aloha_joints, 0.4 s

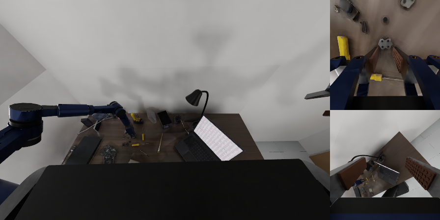R joints 95 -64 -152 -72 -145 -100, 254 -513 564, 54 12 -83, -54 -71 -45, 75. L joints 33 65 -59 97 -50 26, 422 297 16, 0 0 -100, 95 31 0, 30. Torso joints 238. Base. Camera 21 2 861, 62 2 -78, -2 -100 -4
[0.584, 1.130, -1.037, 1.691, -0.869, 0.456, 0.40, 1.650, -1.116, -2.648, -1.250, -2.523, -1.742, 1.00, 0.238, 0.000, 0.000, 0.000]

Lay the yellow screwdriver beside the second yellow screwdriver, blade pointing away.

[0.552, 1.078, -1.116, 1.690, -0.900, 0.427, 0.38, 1.650, -1.116, -2.648, -1.250, -2.523, -1.742, 1.00, 0.238, 0.000, 0.000, 0.000]
